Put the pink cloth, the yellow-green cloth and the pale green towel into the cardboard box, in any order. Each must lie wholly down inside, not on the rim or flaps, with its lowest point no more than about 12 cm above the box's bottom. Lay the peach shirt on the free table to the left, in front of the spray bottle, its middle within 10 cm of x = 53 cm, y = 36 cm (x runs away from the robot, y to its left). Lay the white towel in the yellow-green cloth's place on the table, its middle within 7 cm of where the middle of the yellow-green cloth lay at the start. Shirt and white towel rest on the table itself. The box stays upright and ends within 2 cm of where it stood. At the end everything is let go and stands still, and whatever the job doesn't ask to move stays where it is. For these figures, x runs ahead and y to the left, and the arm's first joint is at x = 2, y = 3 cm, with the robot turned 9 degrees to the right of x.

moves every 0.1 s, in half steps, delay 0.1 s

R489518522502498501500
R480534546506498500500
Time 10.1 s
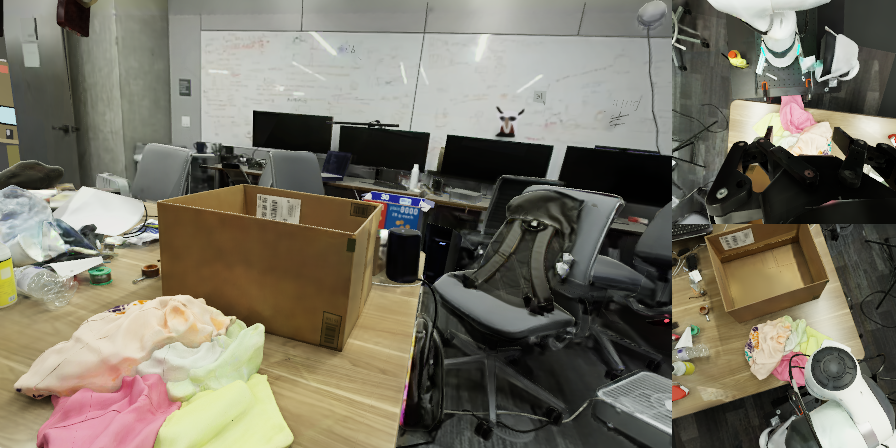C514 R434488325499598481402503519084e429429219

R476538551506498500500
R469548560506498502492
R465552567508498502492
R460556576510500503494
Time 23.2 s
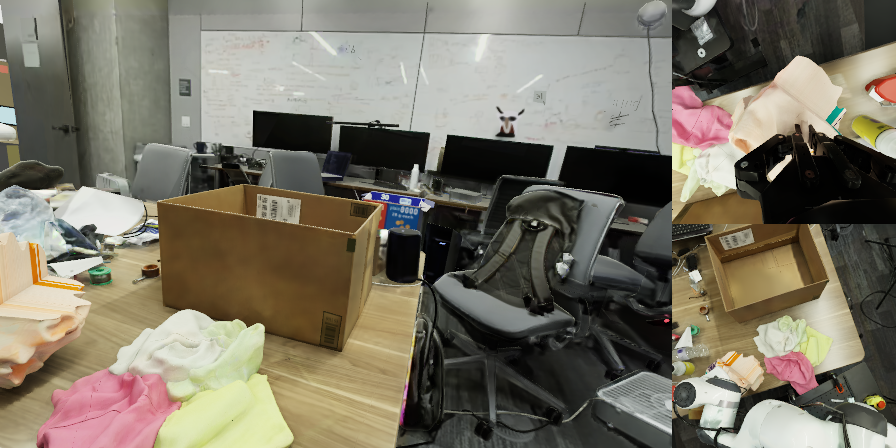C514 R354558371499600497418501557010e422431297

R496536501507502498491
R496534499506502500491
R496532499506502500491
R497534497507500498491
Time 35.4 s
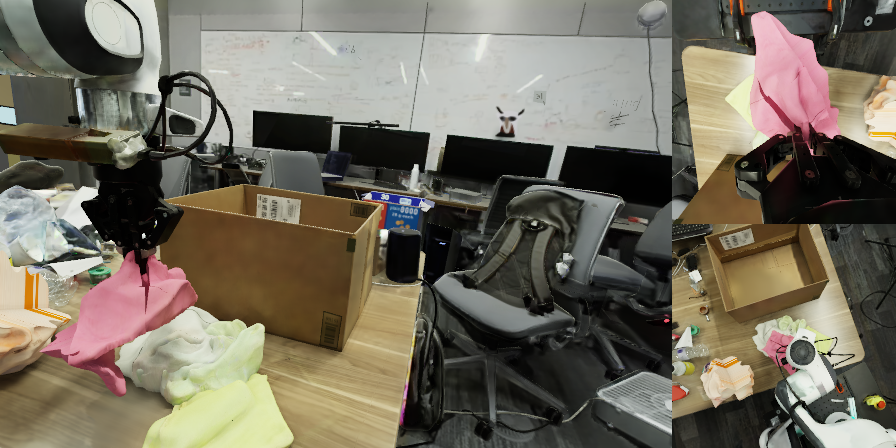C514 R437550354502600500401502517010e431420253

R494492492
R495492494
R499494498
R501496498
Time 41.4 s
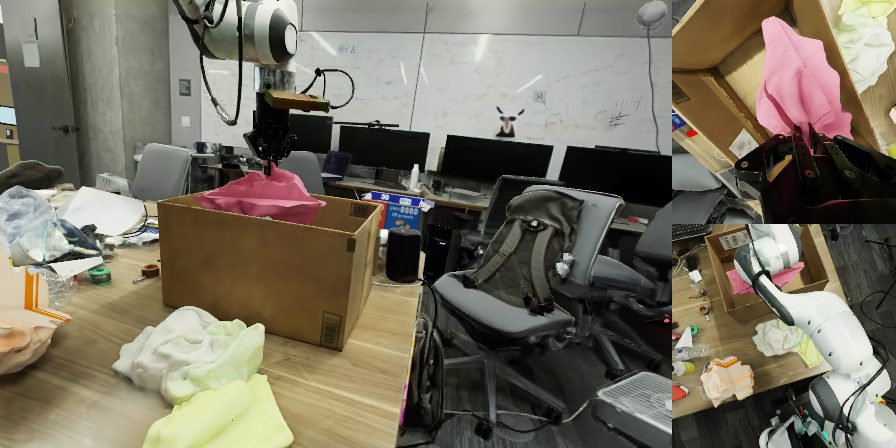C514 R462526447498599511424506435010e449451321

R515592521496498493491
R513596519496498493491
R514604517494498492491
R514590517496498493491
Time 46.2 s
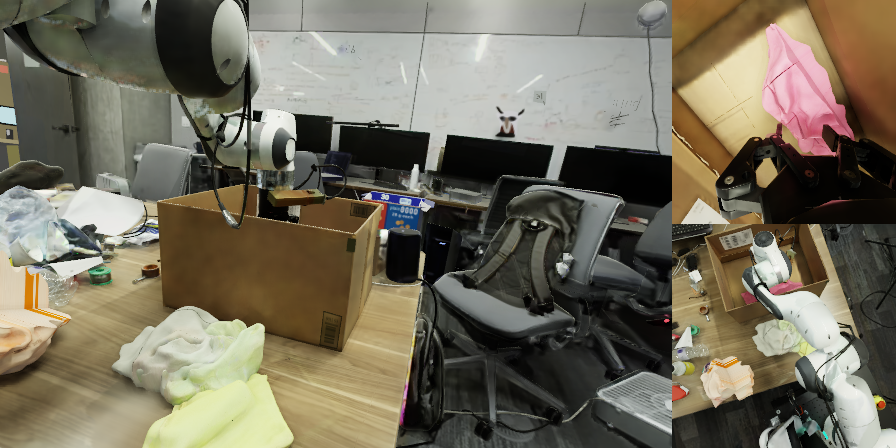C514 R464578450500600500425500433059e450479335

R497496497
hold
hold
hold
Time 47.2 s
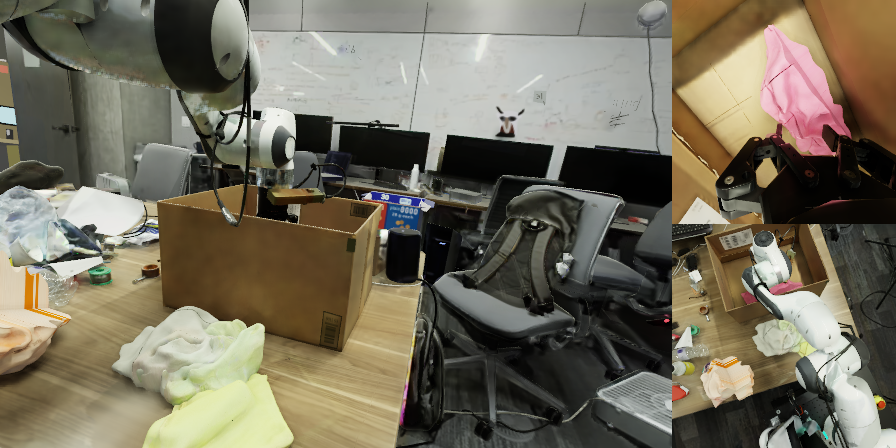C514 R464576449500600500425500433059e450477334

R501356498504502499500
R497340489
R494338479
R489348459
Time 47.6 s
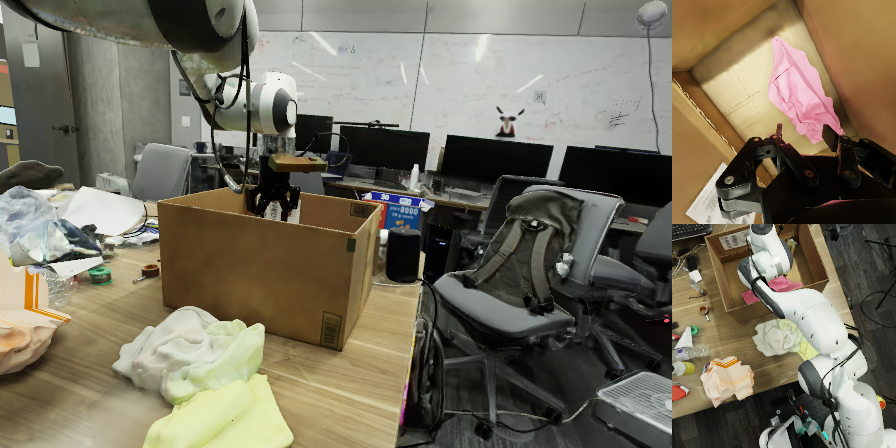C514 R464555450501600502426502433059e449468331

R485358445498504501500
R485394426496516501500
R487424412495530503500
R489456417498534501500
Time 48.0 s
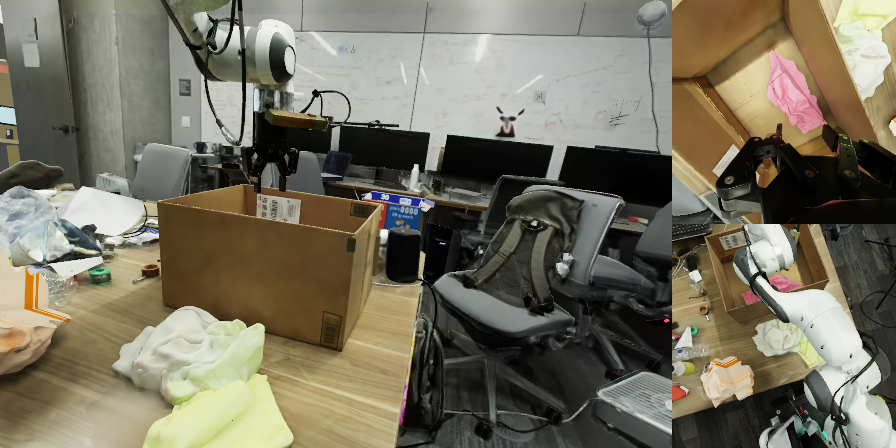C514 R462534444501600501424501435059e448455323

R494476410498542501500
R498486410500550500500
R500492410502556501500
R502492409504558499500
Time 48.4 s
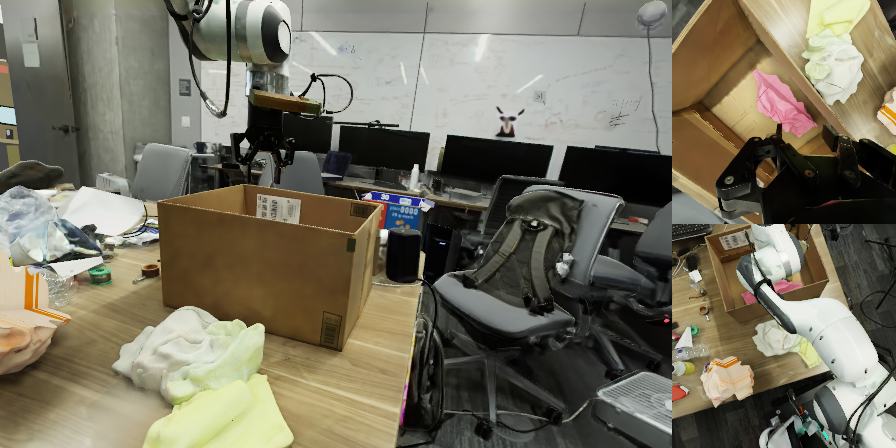C514 R461529431500600498413499450059e447444314

R502494411504560499500
R501494413505560497500
R500494416507560498500
R499494420507560498500
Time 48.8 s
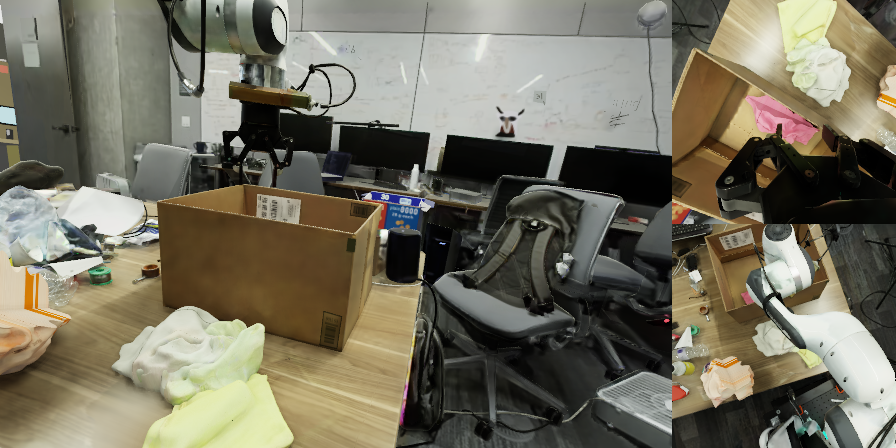C514 R461528417499600496403499476059e445435303

R498494422507560498500
R498492424507560498500
R499496427509560498500
R499498429509560498500
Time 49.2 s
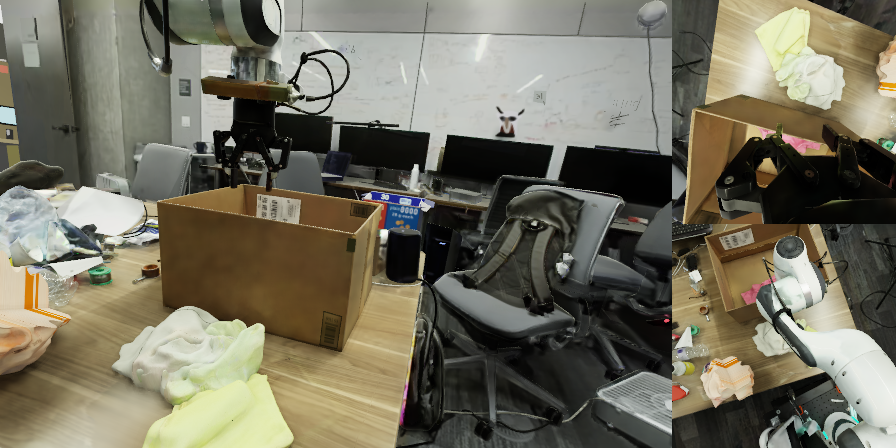C514 R461529404499600496400500504059e443428292

R499504429509560498500
R498510430509560498500
R495522432509560498500
R495532432509560498500
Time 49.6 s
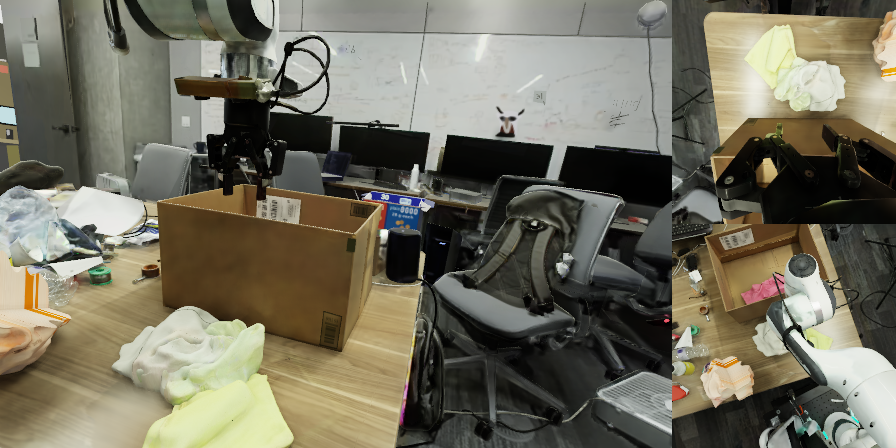C514 R461531391499600496405501532059e442424282

R496550443509552498500
R499562454509546498500
R500568465507540498500
R501576484507532498500
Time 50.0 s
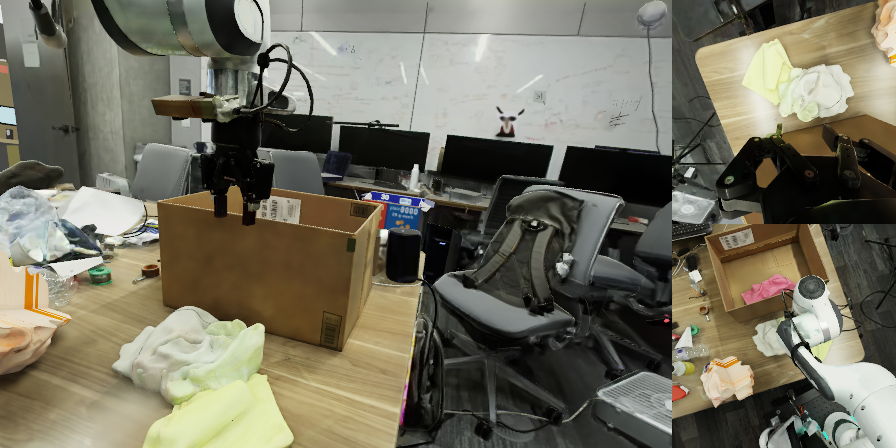C514 R461540380499600497416501553059e441422275

R502580499507522498500
R505586510507516498500
R508568521507512498500
R510572528507510498500
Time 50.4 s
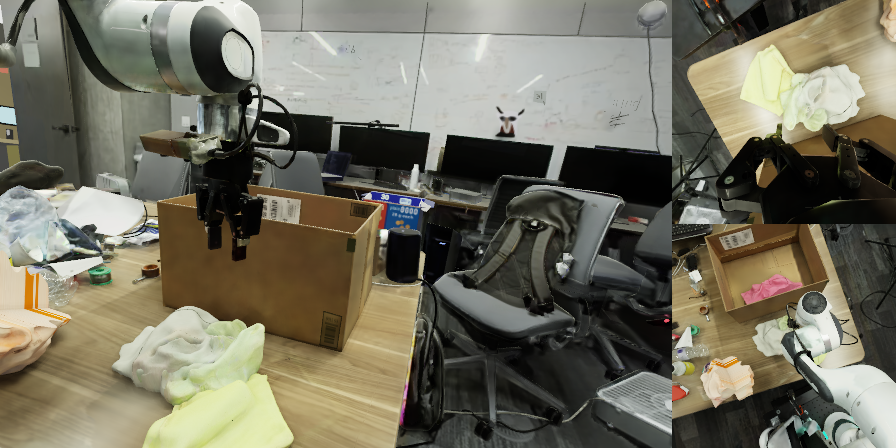C514 R460552374499600497421501562059e441422276

R510570534507508498500
R510570536505506497500
R510566536505504497500
R510552536505504497500
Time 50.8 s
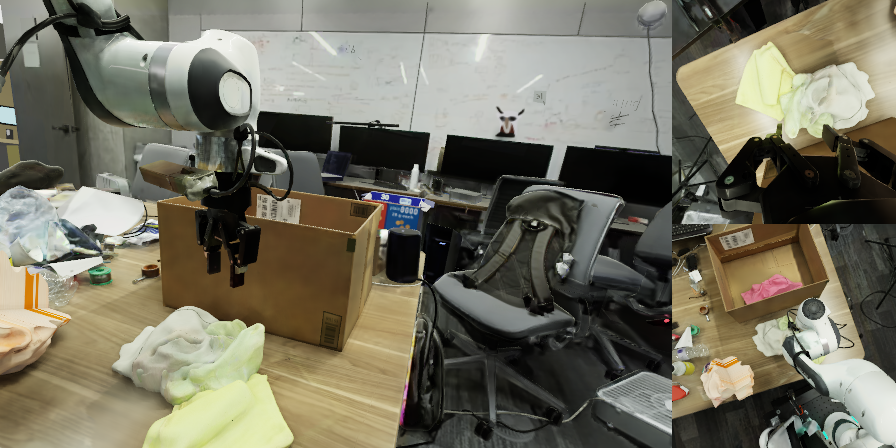C514 R460562373499600498422501563059e442424282

R512542537505504497500
R512534537505504497500
R512530537505504497500
R512526537505504497500
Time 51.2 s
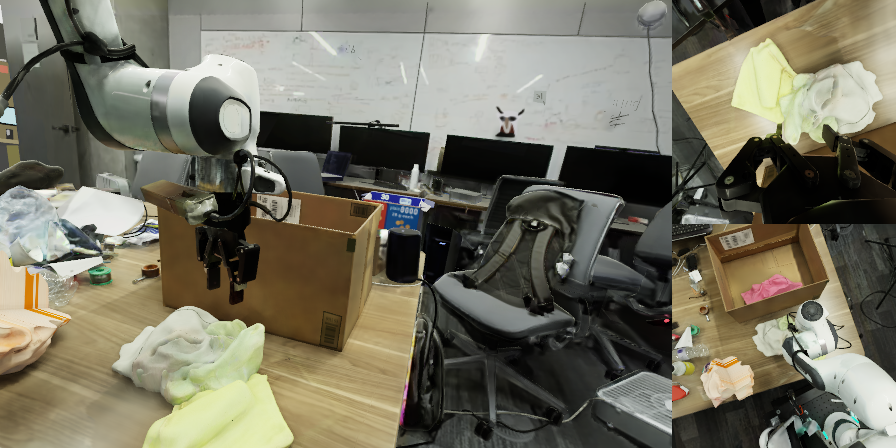C514 R460568373499600497422501563059e443426287

R512524537505504497500
R512524537505504497500
R512524537505504497500
R512522537505504497500
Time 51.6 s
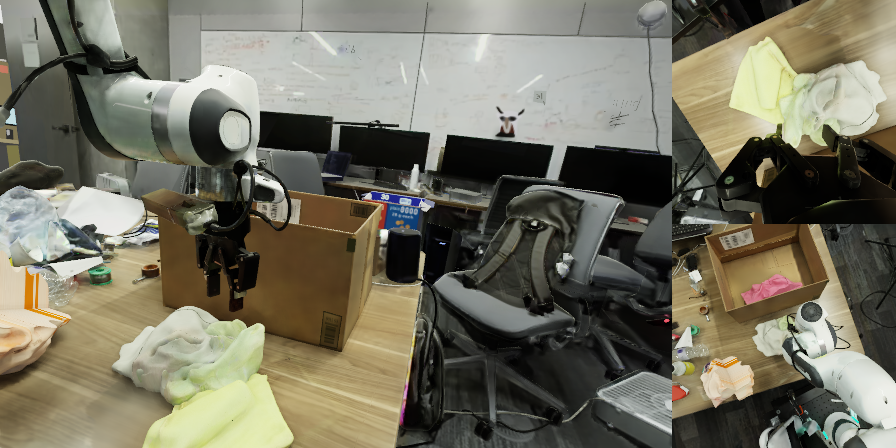C514 R459571373499600497422501563059e444427289

R512516537505504497500
R512510537507504498500
R514506538507504498500
R514504538507504498500
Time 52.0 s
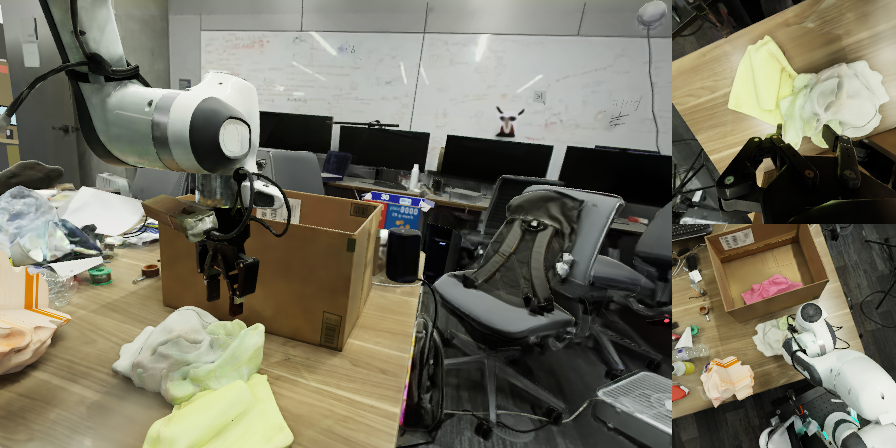C514 R460573373499600498422500563059e444427291

R511504533
R506504527
R503504518
R499502510
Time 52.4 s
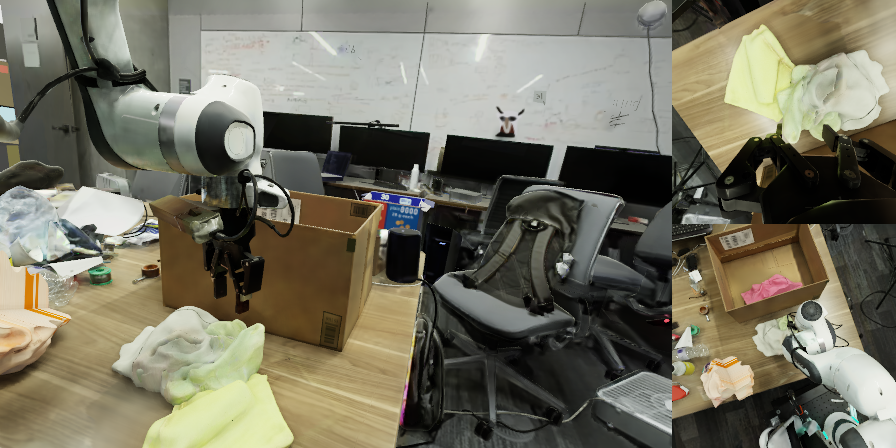C514 R461573377499600500423499564059e444428292

R497502503
hold
R497498497
R499496496
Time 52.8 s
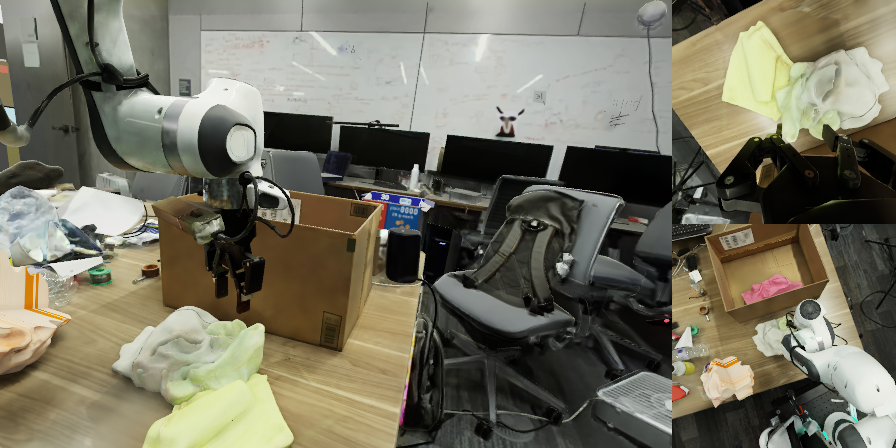C514 R461574378499600500423499564059e445429294

R501496496
R501496496
R501496496
R499496496
R499496496
R499496496
R499526498
R499556498
R499562498
R499584498
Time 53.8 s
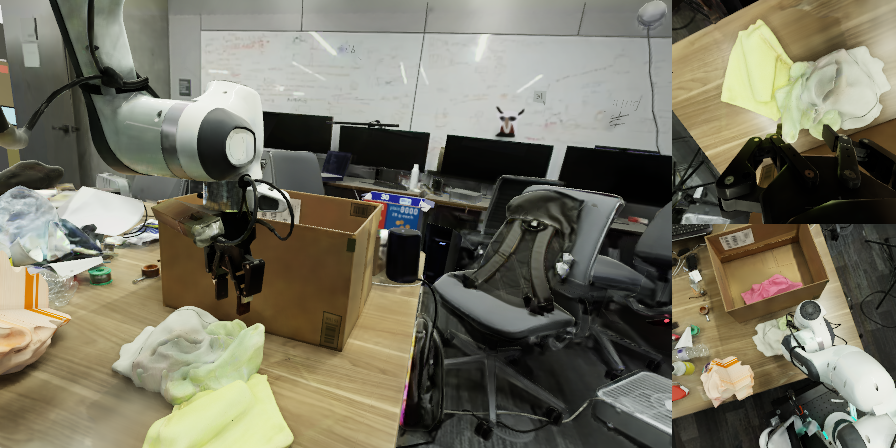C514 R461576378500600500424499564059e445430295

R500598500
R501582502
R501572504
R502562507
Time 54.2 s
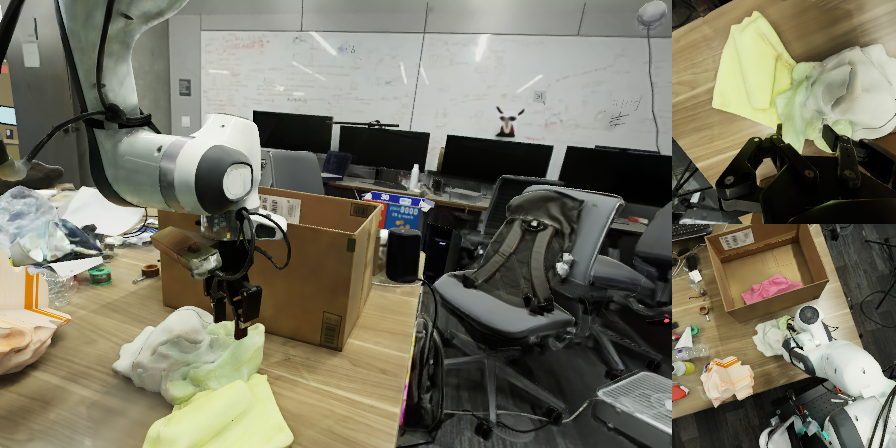C514 R461587377499600500423499564059e446434302

R503554511
R505552512
R505540512498500499460
R503530511498500499460
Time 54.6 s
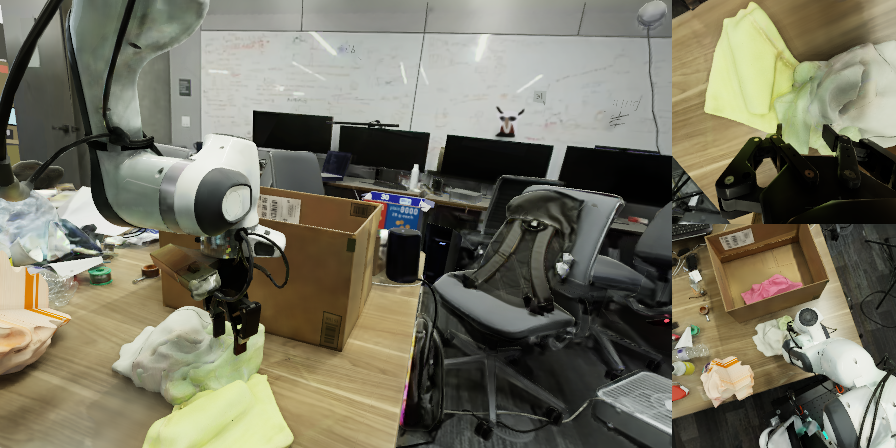C514 R461593376499600500424500564058e447437307

R503520511500498500460
R501514511500498500460
R502512509500498500465
R502512509500498500475
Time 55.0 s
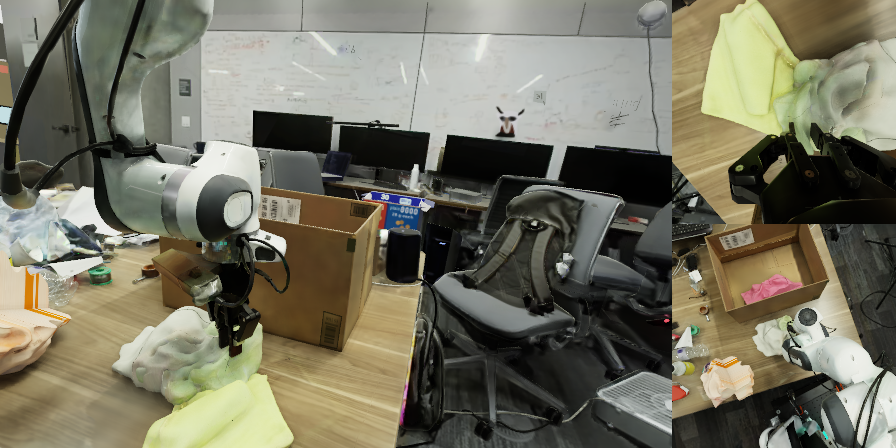C514 R461595377500600500424500564021e447439308

R502510509500498500485
R500508506500498500491
R501506504500498500491
R499502502500498500491
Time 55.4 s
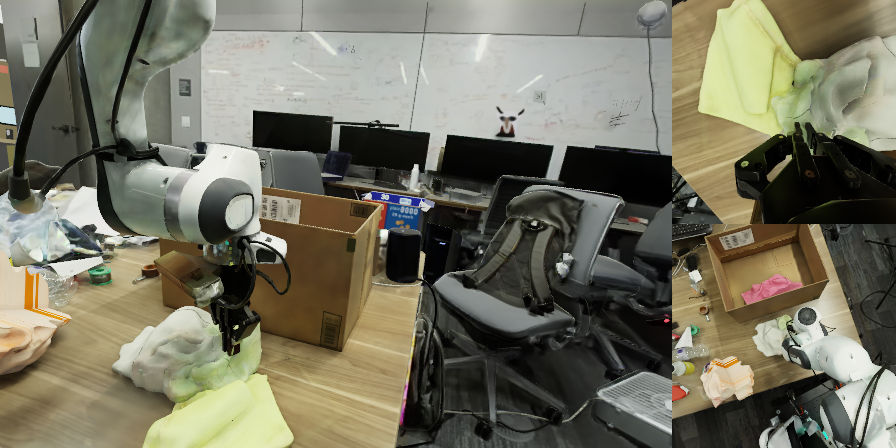C514 R461596378500600500424500564010e448440310

hold
hold
hold
hold
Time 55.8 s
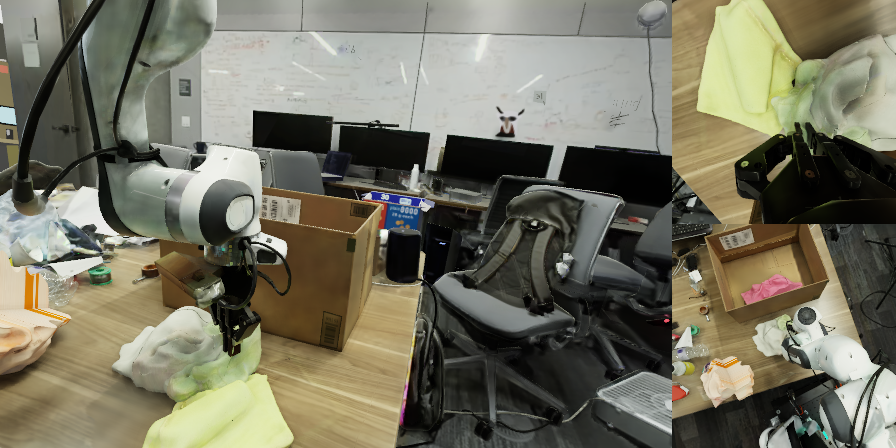C514 R461596378500600500423500564010e448440310

R502468494
R504438493
R508396488
R510360480
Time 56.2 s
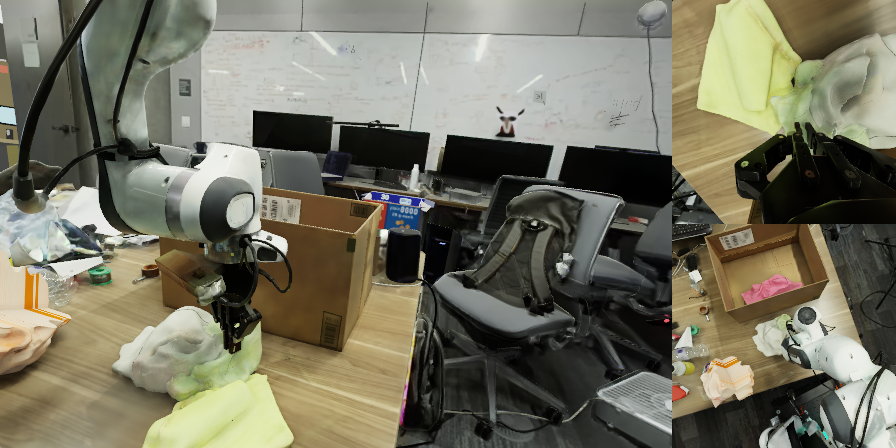C514 R461594379500600500423499564010e447439308

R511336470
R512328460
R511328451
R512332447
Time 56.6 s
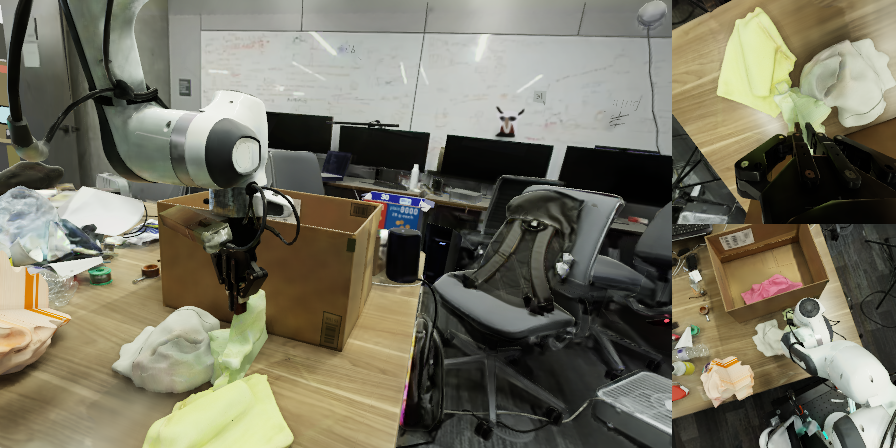C514 R463575381500600501423499563010e445430296

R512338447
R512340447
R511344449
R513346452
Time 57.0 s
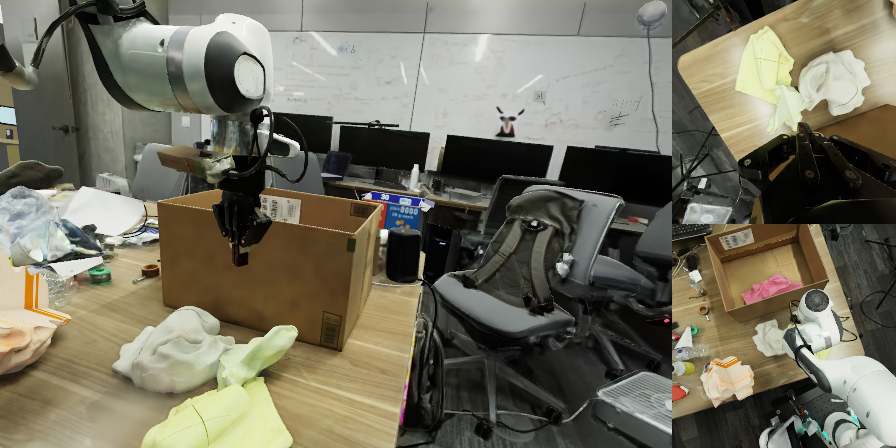C514 R464552378500600501423499564001e442423279

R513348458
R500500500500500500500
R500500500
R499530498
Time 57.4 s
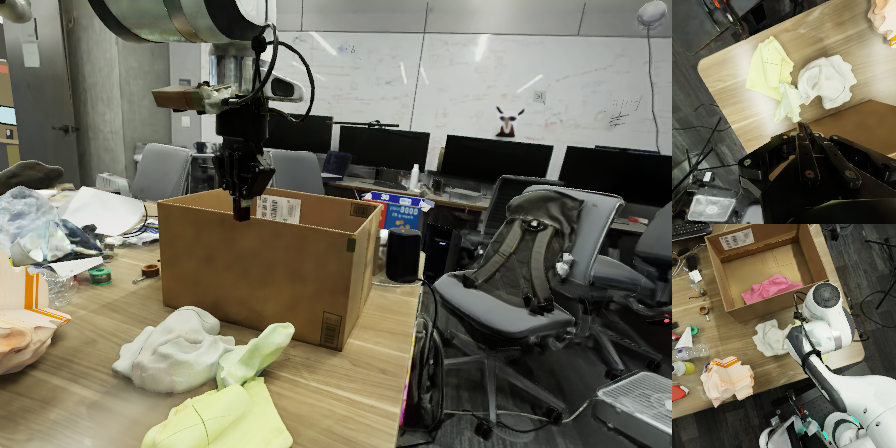C514 R465535376500600502423498563001e440420268

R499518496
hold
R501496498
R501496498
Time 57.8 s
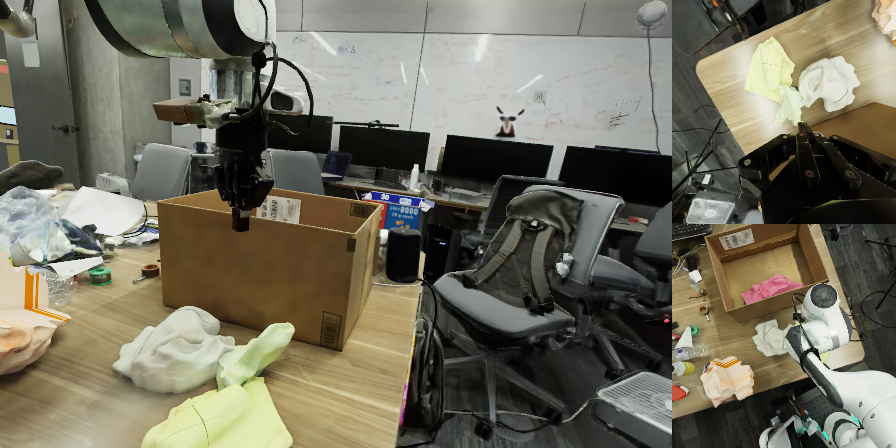C514 R465539376500600501423499563001e440421270

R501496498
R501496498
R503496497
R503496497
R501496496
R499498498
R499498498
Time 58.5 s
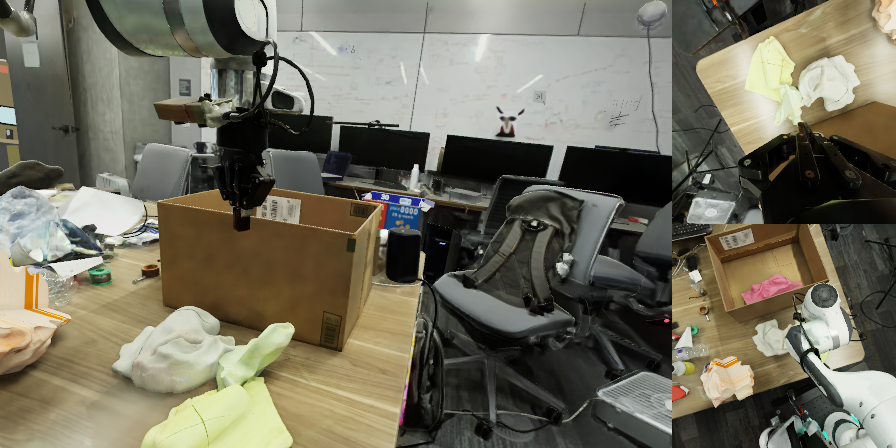C514 R465539376500600501423499564001e440421270

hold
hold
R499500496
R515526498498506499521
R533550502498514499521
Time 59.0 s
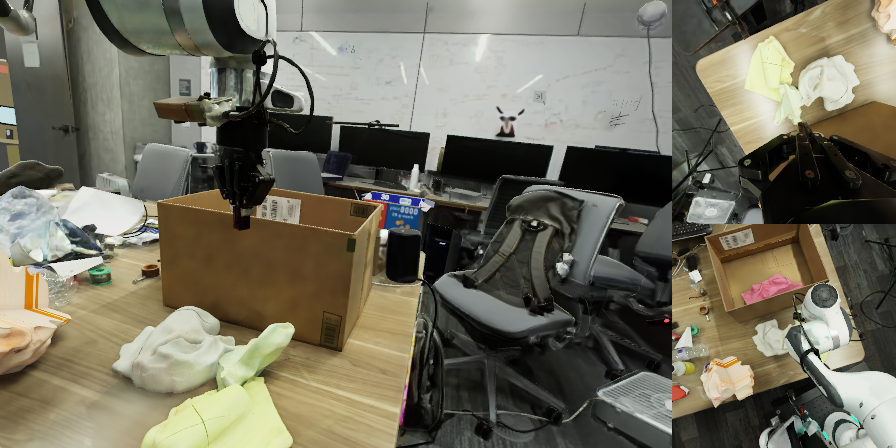C514 R465538376500600501423499564002e440421270

R533552502498514499518
R538574505498516499540
R541588510498518499532
R542598513498520499530
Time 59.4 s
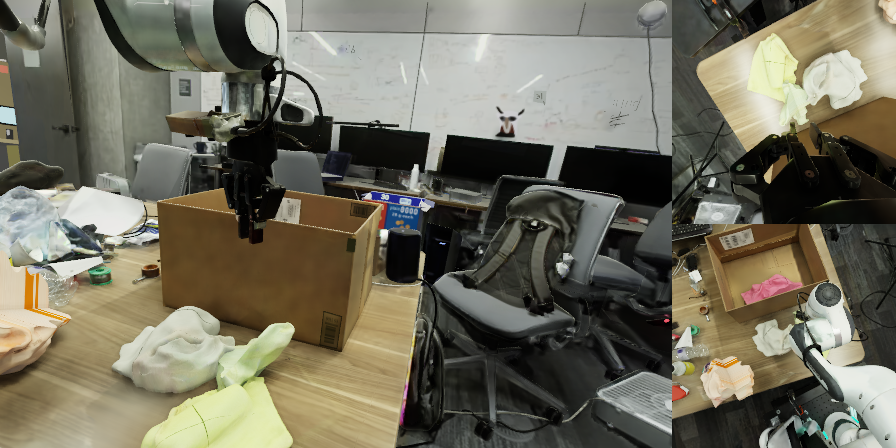C514 R470544375500600500426500567028e442422273

R540604512498518499526
R532600512500516500517
R526590512500512500508
R517576512500510500500
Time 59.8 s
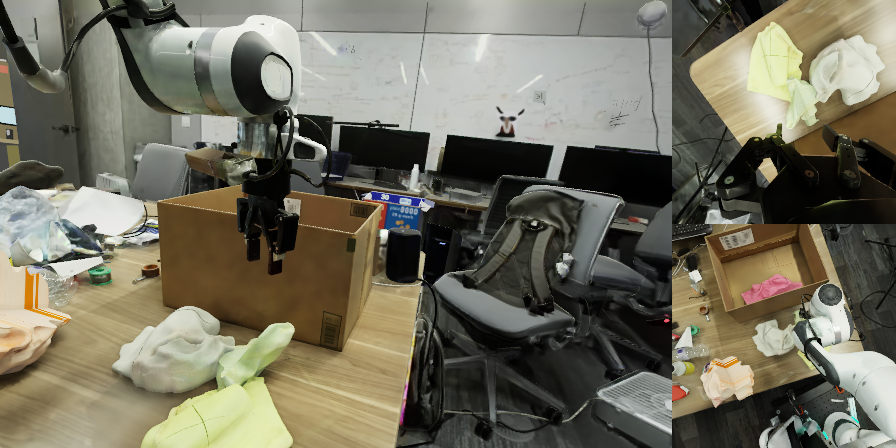C514 R475556376500600499431500572059e445424282

R512558510500510500500
R507546511500508500500
R507540511502506501500
R507536512502506501500
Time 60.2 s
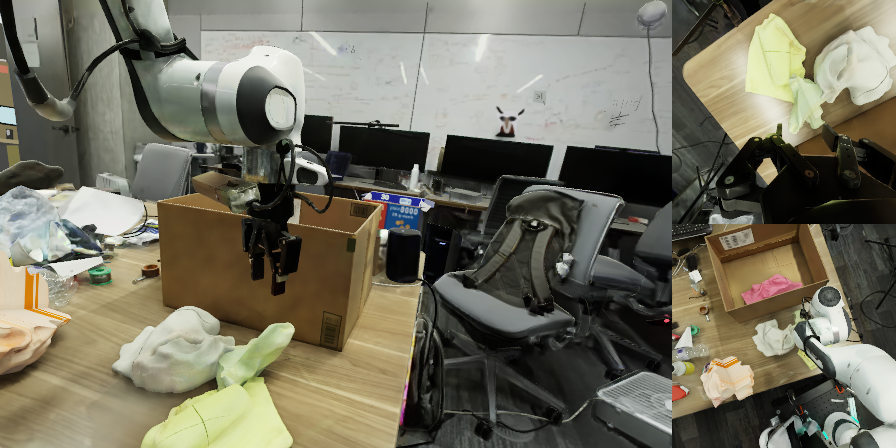C514 R476564376500600499432501574059e447426287

R505536510502506501500
R505536510
R503536509
R503536509
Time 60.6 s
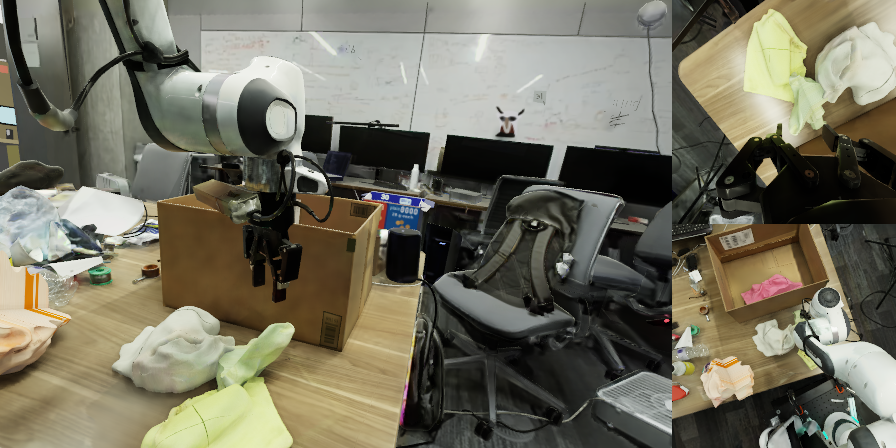C514 R477567376500600499433501574059e447427289

R504530507
R504524507
R504518507
R503514509
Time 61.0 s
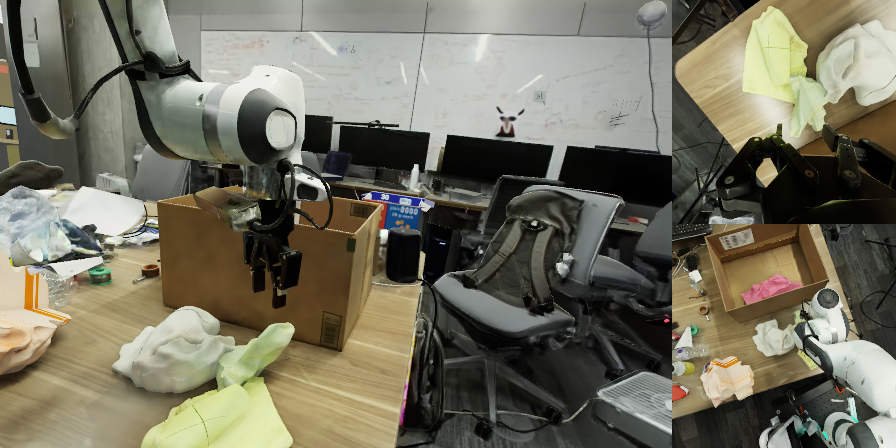C514 R477569376500600499433501574059e448428291

R502514509
R502514507
R502510507
R500506506
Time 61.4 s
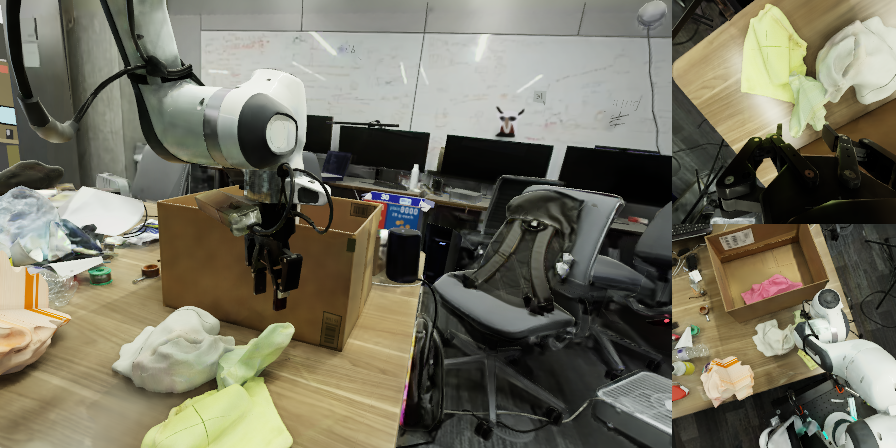C514 R477571376499600500434500575059e448428292

R498502506
R496498505
R495498503
R498498499
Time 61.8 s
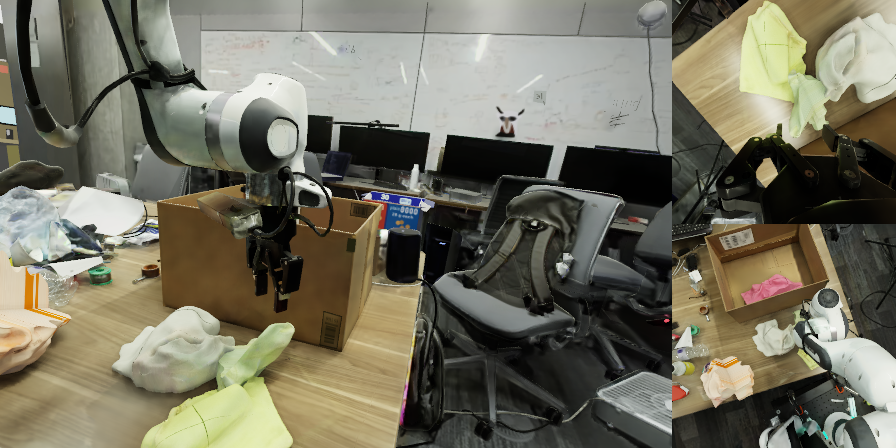C514 R477571377499600500434500575059e448429293

hold
hold
hold
hold
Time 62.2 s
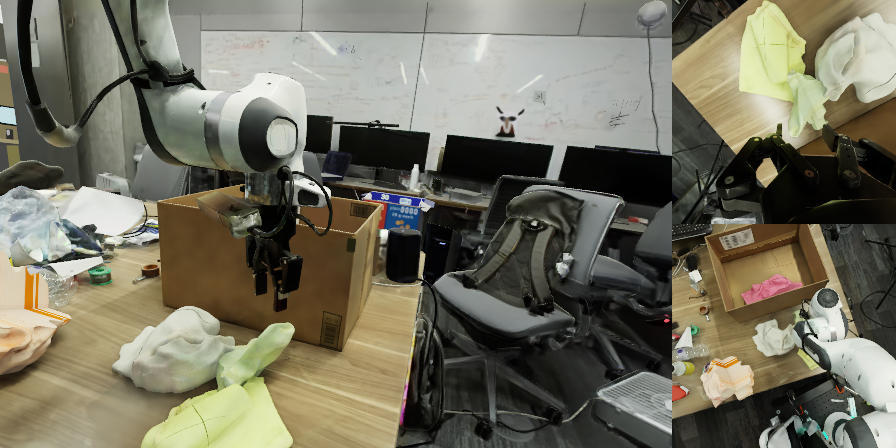C514 R477571377500600500434500576059e448429293

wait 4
R499528504
R502558509
R501560511
R500578513
R502586513
